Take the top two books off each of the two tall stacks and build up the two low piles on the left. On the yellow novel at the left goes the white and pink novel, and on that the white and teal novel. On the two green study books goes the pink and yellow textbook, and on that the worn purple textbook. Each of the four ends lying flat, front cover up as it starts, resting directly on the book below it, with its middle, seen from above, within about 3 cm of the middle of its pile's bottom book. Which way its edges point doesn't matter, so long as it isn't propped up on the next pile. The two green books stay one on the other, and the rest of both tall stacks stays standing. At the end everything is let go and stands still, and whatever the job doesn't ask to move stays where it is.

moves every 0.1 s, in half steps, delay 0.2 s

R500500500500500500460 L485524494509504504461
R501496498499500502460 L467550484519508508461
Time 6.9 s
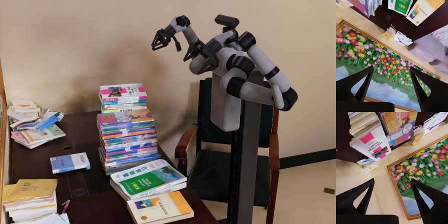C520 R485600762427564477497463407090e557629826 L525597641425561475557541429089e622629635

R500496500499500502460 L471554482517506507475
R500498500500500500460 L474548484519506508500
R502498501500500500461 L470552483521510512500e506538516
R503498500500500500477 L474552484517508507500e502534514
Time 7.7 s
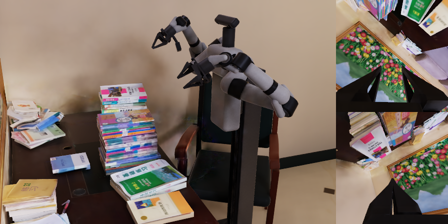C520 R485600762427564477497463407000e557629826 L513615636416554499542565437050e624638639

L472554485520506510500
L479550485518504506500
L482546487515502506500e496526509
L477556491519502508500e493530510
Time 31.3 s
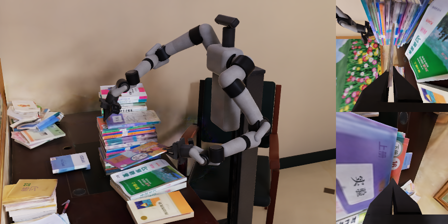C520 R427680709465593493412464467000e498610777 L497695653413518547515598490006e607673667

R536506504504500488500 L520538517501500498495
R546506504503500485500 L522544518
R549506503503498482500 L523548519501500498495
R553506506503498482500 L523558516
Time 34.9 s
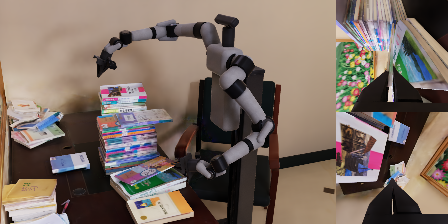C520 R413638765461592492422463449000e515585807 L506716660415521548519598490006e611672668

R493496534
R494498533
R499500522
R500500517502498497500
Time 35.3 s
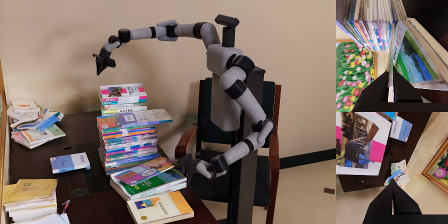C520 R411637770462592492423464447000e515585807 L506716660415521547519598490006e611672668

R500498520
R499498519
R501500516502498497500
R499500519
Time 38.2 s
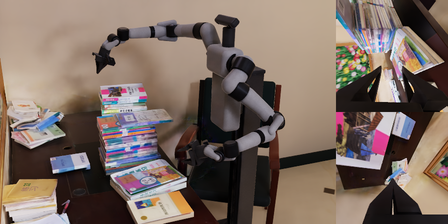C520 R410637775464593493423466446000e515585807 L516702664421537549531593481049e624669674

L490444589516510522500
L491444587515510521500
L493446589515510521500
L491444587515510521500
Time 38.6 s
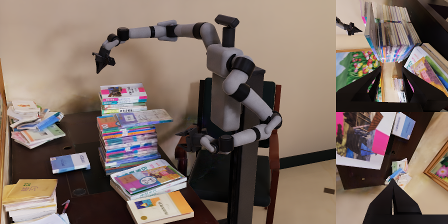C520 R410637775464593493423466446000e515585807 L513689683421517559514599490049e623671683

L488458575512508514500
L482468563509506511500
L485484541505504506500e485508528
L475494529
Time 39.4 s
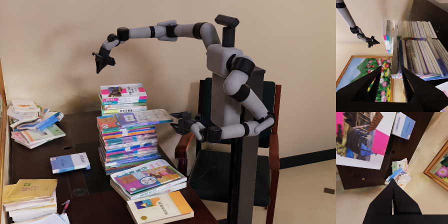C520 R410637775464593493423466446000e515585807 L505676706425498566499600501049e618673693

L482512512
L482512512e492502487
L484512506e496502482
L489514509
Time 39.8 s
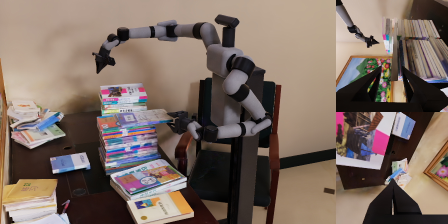C520 R410637775464593493423466446000e515585807 L502676708424498565499600502049e616674694

L489514509
L487512508
L487512508
L489512505e497500488
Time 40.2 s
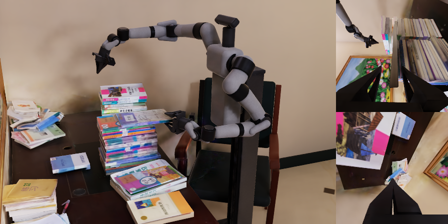C520 R410637775464593493423466446000e515585807 L500676710425498566499600502049e615675692

L494514501e502500487
L500512500
L502510501
L502512501
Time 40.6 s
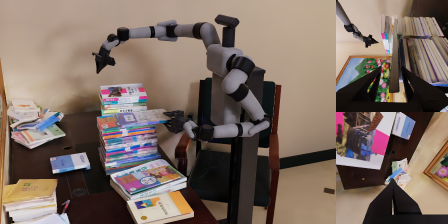C520 R410637775464593493423466446000e515585807 L498676710424499565499600501049e614675691

L500508500
L500506500
hold
hold
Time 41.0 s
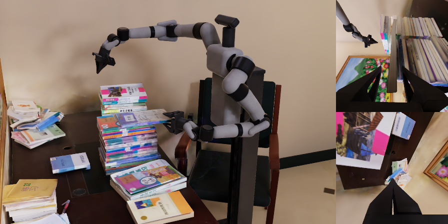C520 R410637775464593493423466446000e515585807 L498677710424499565500600501049e614675691

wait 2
R494530495496510499500 L500500500499500502460
R487558488492520501500 L500500500499500502460
R487574483490522500500 L500498500502500501465
R491582474488518499500 L500496500502500501486
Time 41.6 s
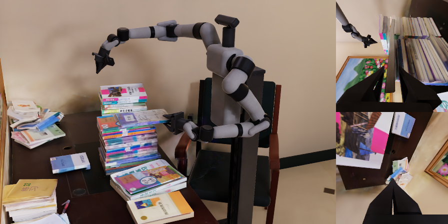C520 R408640777462592494419464453000e514587807 L498678710424501565501600500014e614675691

R486574475486520502500 L500498500502500501488e506498485
R488562479489518502500 L500498500500500500488e507498480
R499562484493510500500 L500498500500500500488
R503560490496504502500
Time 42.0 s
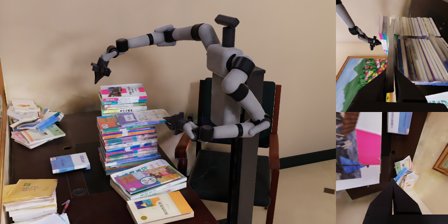C520 R407654774461592493414461467000e512592805 L499678710424500565501600500013e615675690

R510538500 L498476499504500505490
R519518501 L500454497507500510490
R528498503498500499500 L493452468507496510490e503498472
R534494517501502496500 L487464439504490505490e498498462
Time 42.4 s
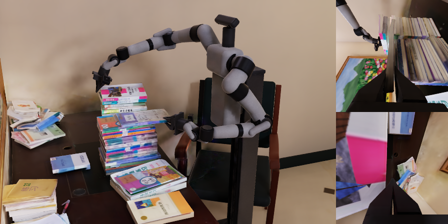C520 R410664772462592492413462468000e511595806 L499676710425498566499600501013e615674687

R530498517 L488482442499490502490
R528500513501502496500 L487486449500494500490
R532500511502502494500 L486486441500494500490
R536502511500500493500 L482494423497488500490
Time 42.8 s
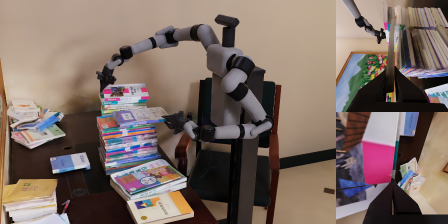C520 R415662774464593493412464469000e515592809 L497672700421496561498600504013e615674683

R538504512500500493500 L483492428498490499490
R539504514501502491500 L483492428501490498490
R539506514501502491500 L481490427498490499490
R541506512501500491500 L481492427498490499490
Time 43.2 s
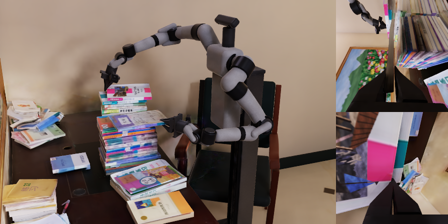C520 R421662776467594494411467468000e518589811 L494672685417499556500600502013e612674678

R542508513503500490500 L482490426498490499490
R544510514503502490500 L482490426498490499490
R533510509500502493500 L482490426498490499490
R524512508 L481490427498490499490
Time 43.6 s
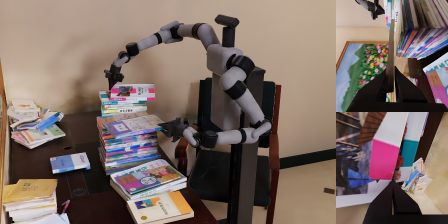C520 R427661778471595495410471468000e522586813 L491673670413502550502600500013e610674672

R518510503 L480490424496488499490e476498475
R507488500 L485498425497488498490e479496478
R495466496 L489504426498488496490
R492468497 L494502457
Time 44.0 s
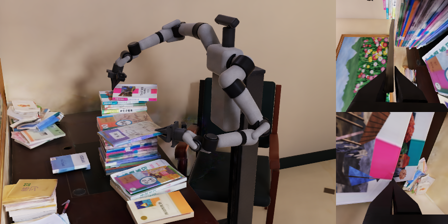C520 R430661779472596495409472468000e523584814 L488674655409505542505600499013e607673667

R473454493501492506500 L506516482497498498490
R460446494503486507500 L516532494495498496490
R465454494503490507500 L516530494
R463456493503490510500 L523536506500498497490
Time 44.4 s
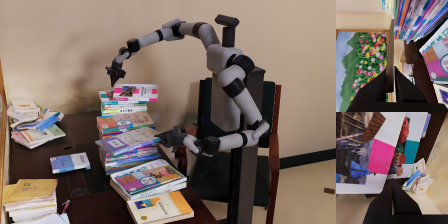C520 R427654778473596494411473464000e523584813 L488678649408510539509599496013e606673666

R460458491504484508500 L528542520500498497490
R451454492504484508500 L533548526499500494490
R453452493506484509500 L535552527499500494490
R455454490506482509500 L533550529498500496490
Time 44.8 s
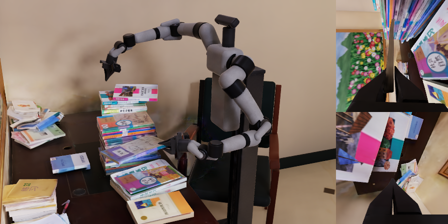C520 R419645777469595494416469455000e519584811 L494689651409516537515599494013e610673669

R454450489503482510500 L531546529500500497490
R470466493503492507500 L526546526500500497490
R488488496 L520542520
L516534512500498500490
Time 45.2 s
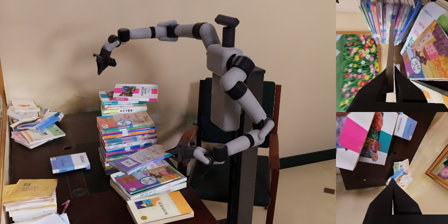C520 R411638776465593493423466446000e516585808 L500700656410521538519598492013e614673674

L511522508
L505514506
L502514504
L502512501e491504509
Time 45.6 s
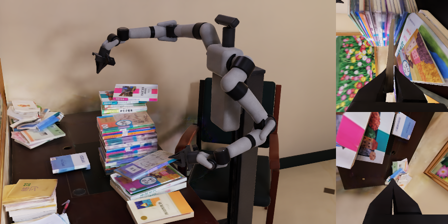C520 R410637776464593493423466446000e515585807 L504708660410523538521597491013e615673676

L499506502e491504509
L497502500
L497502498
L496502502
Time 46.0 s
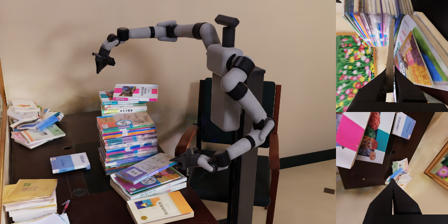C520 R410637776464593493423466446000e515586807 L505712660410523537522597492013e615674677

L496504502
hold
L497498498
L497496498
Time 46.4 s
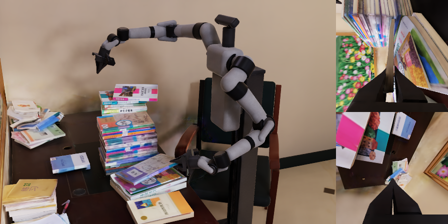C520 R410637776464593493423466446000e515585807 L505713661410522537520598492013e614674677

L497496498
L497496498
L497496498
L497496498
L498496496
L498498499
hold
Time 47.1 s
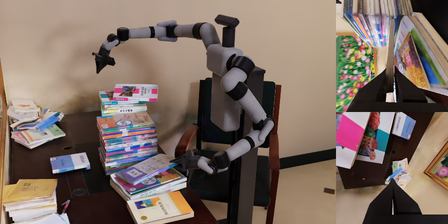C520 R410637776464593493423466446000e515585807 L505713660410522537520598492013e614674677

hold
hold
L496506502493500485540
L492516504488500472540
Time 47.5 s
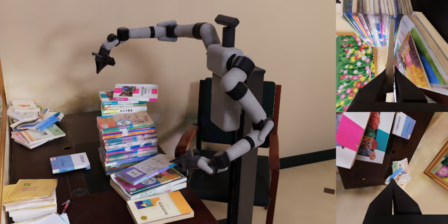C520 R410637776464593493423466446000e515585807 L505714660410522537520598492013e614674677

L495520504486502465540
L502526501487500463526
L525518493490500476512
L545508486495500489500
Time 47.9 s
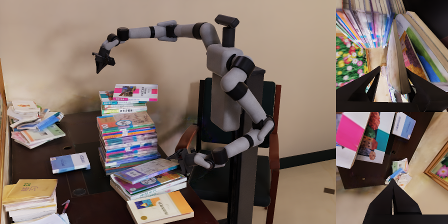C520 R410637776464593493423466446000e515585807 L503716661415539535536592485058e615674678

L564510480500500493500
L567506486
L554476490
L542450496
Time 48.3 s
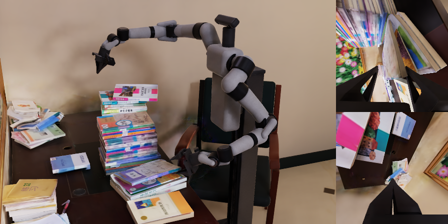C520 R410637776464593493423466446000e515585807 L511716656418546533543589483066e619672678

L518454530503508502500
L505472558505514506500e502504528
L503488564508514506500e494508533
L497488559507510507500
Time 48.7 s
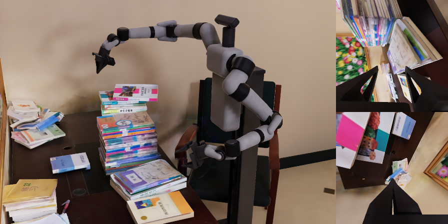C520 R410637776464593493423466446000e515585807 L515705660418541539537591482066e623670680

L492490566509512509500
L491490575510516510500
L496498546506510505500
L496496546505510506500e488508523
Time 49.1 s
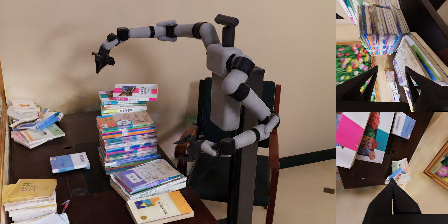C520 R410637776464593493423466446000e515585807 L512701673418532548528595486066e621672685

L492492559506512509500e486508527
L486484574509514511500
L492490546505510506500
L492492546505510506500
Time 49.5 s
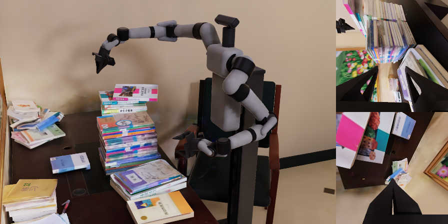C520 R410637776464593493423466446000e515585807 L510699685421523556521597489066e619673688

L489490556506512509500
L485486573509516511500
L491496543505510506500
L491492543504508505500
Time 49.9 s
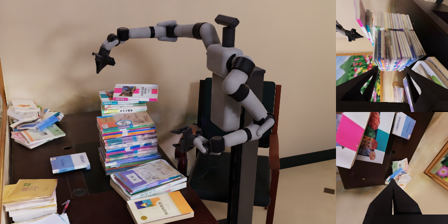C520 R410637776464593493423466446000e515585807 L508695696424514564512599493066e617674689

L489488553504508505500e497500498
L484478570507512507500e492502494
L490490537501508506500
L485480546501506506500
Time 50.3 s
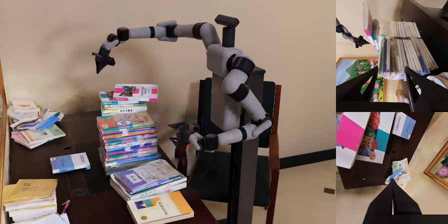C520 R410637776464593493423466446000e515585807 L505691707428505570506600498066e615675690

L475464573504508505500
L466442591504508505500
L461440575499502502500e481504509
L460434572e482502504
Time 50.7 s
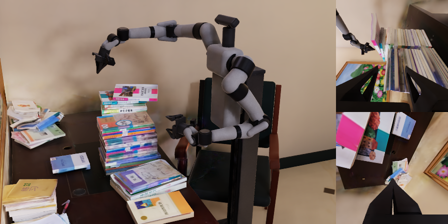C520 R410637776464593493423466446000e515585807 L501682721433499574500600501066e612675691

L465432573
Re502500501 L478464541e486502499
Re502500501 L489492509e496500475
Re502500501 L499518494494500495500e504500461
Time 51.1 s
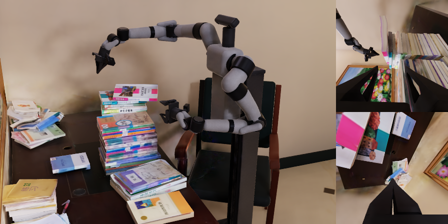C520 R410637776464593493423466446000e515585807 L494667735433496574498600503066e608676692

L489490532
Re502500501 L488486533e487502491
Re502500501 L491494516e492500477
L481494523495498496500
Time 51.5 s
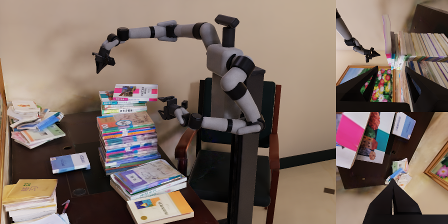C520 R410637776464593493423466446000e515585807 L492664739433496575498600503066e606676689

Re502500501 L487492532e483502493
Re502500501 L494496518e488500482
L483514513494498495500
Re502500501 L491514523e485500489
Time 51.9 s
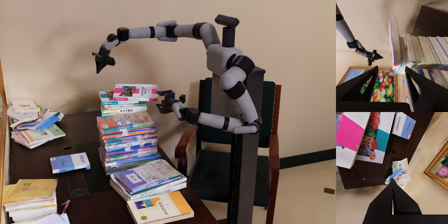C520 R410637776464593493423466446000e515585807 L489662742432498574498600502066e603676687

L485506531
Re502500501 L489510515e485500489
L488512523
L491510516
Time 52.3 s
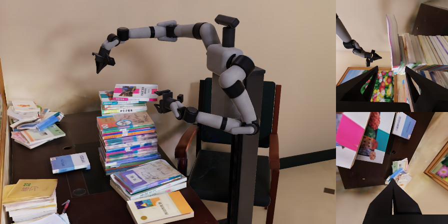C520 R410637776464593493423466446000e515585807 L487662746433499574500600502066e600676685

Re502498501 L496510509e493500490
L492510511
L492510521
Re502500501 L496512516e490500493
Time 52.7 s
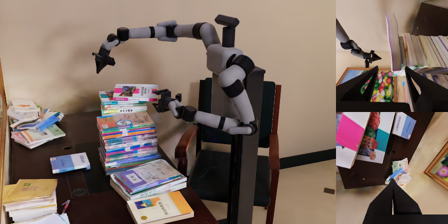C520 R410637776464593493423466446000e515585807 L485662748432499574499600501066e598677684

L492506511
L492508511
L494510518
Re502500501 L494506508e491498491
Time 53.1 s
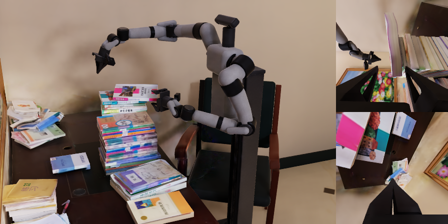C520 R410637776464593493423466446000e515585807 L484662751433499574500600501066e595676683

L494506508
L495508511
L496512516
L495508511
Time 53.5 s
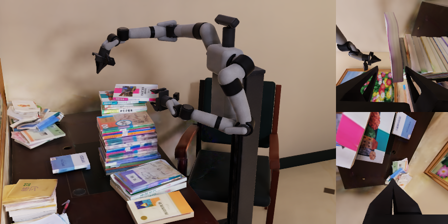C520 R410637776464593493423466446000e515585807 L483663753433500574500600501066e593676683

L495506504
L500508503
L500508503
L500508503
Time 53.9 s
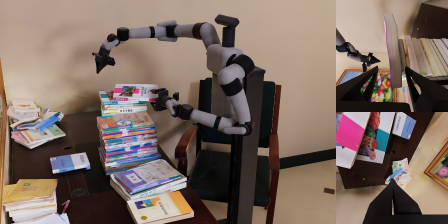C520 R410637776464593493423466446000e515585807 L482663754433500574500600501066e593676683

L500508503
L499508502
L500506500
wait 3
L500502500500500500460
L500500500500500500460
